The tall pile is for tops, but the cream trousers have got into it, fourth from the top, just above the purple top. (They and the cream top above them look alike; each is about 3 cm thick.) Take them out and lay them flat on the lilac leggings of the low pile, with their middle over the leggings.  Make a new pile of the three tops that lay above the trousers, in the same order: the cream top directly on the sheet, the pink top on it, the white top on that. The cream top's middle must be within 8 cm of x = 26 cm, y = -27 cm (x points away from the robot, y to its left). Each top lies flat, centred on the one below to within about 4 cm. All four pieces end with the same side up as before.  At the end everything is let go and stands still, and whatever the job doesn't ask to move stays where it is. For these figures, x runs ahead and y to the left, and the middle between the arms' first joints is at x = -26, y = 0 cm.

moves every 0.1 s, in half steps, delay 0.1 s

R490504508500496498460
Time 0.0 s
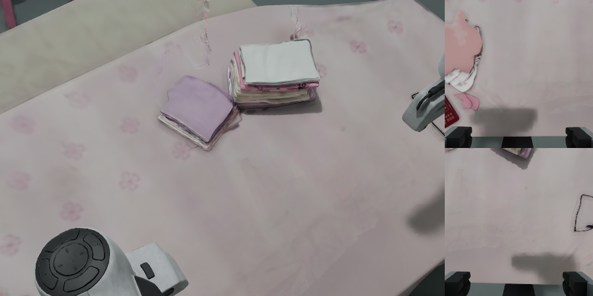C559 R598681378499600500581501558078e666596284 L466681286499600501583500556078e531597189

R478506518499490496460
R446516542501476494477
R417526566504462491500
R383540592507448487511
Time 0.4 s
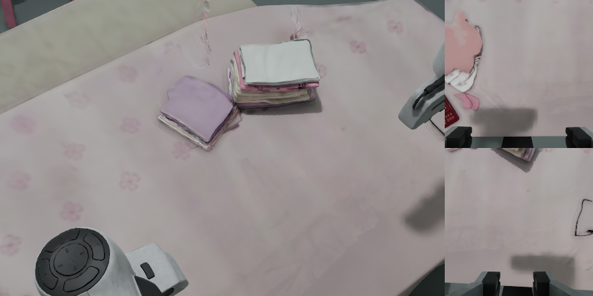C559 R594681382499600502577500564040e662594290 L466681286499600501583500556078e531597189

R360550612509438486500
R348558623509432486500
R342562630509430486500
R341562634511430486500
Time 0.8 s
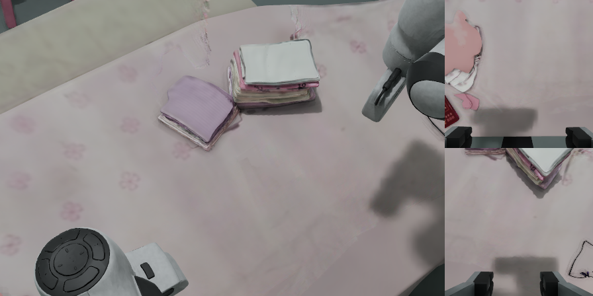C559 R571688398502599510549490587039e645590312 L466681286499600501583500556078e531597189

R341560634513430488500
R339558634512430490500
R340556632514430491500
R349552624514436493500
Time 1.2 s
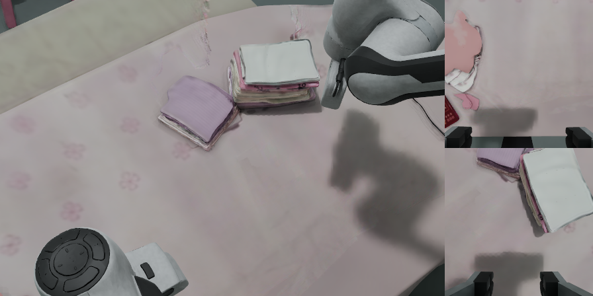C559 R552694413502599517521483596039e630594329 L466681286499600501583500556078e531597189

R359548616513440495500
R391538590511454496500
R420530569509466498500
R452518543505478497500
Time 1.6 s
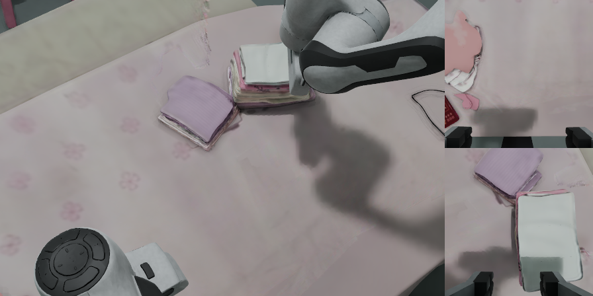C559 R534700427498597522495477597039e617602342 L466681286499600501583500556078e531597189

R472508525503488496500
R487502514502492498500
R494500509502494498500
R497500505
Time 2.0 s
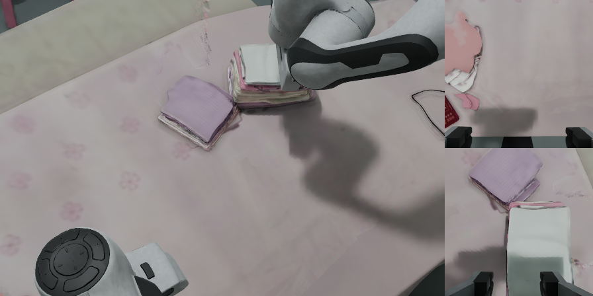C559 R532701429497597523493477597039e615604345 L466681286499600501583500556078e531597189

R497502504
R498504502
R500504502
R500504502
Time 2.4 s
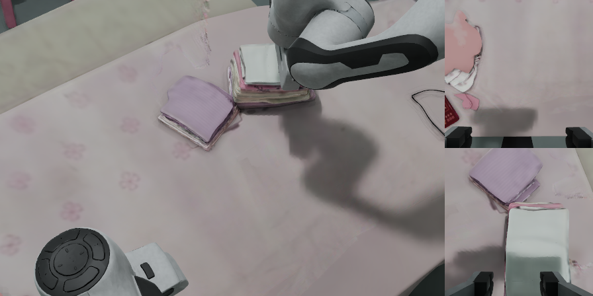C559 R532701430497597524491476597039e615604345 L466681286499600501583500556078e531597189

hold
hold
hold
hold
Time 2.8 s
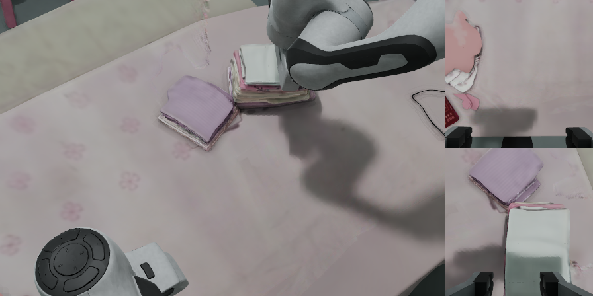C559 R532701430497597524490476597039e614605346 L466681286499600501583500556078e531597189

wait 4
R501512504
R502526511500502498500
R505558526
R504586538
R502592539
R501588535502504500500
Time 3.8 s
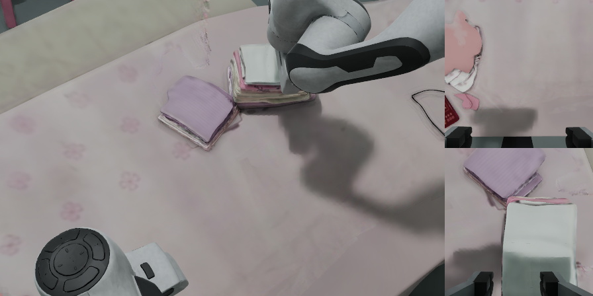C559 R533712434499597523490477597039e612609350 L466681286499600501583500556078e531597189

R497566524
R495546515
R494526509
R495516505502506502500
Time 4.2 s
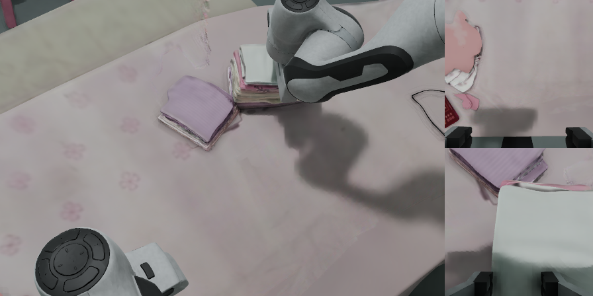C559 R533719435499597523489477597039e610612354 L466681286499600501583500556078e531597189

R497512504502506502500
R497514504502506502500
R497512504502506502461
R497512504502506502461
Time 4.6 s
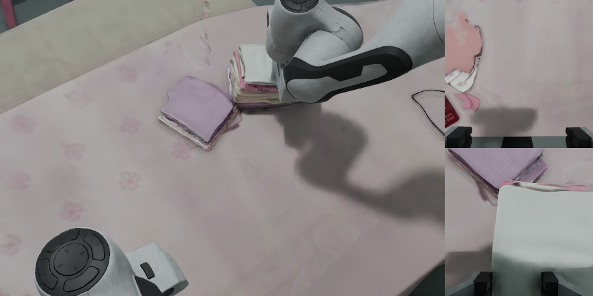C559 R533719436498597523490477597023e609613354 L466681286499600501583500556078e531597189

R498514502502506500477
R500516502502506500491
R500514502502504500491
R500514500500502500491
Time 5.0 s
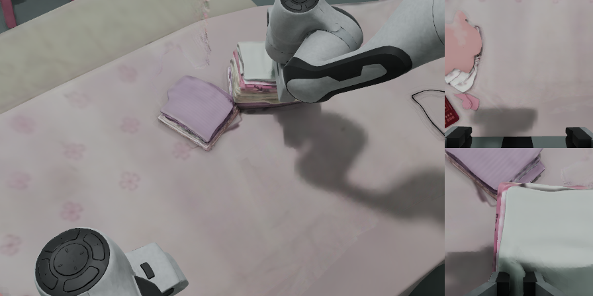C559 R533719436498597524492476597010e609613354 L466681286499600501583500556078e531597189

R500514500
R500514500
R500514500
R500514500
R500514500
R500514500
R500514500
R500514500
R500514500
R500514500
R500514500
R500514500
R500514500
R500506500
R500498502
R501478506
R500456512
R499428524
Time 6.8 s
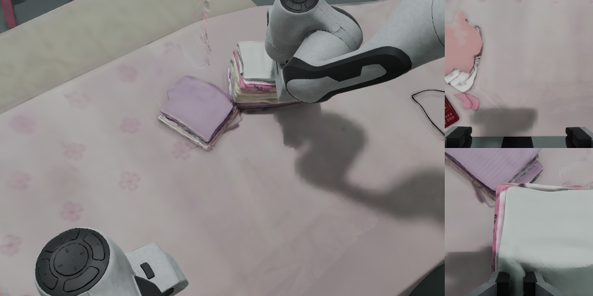C559 R532718437498597524492476597009e609613354 L466681286499600501583500556078e531597189

R499400535
R500384551
R499374561
R498382567494498499491
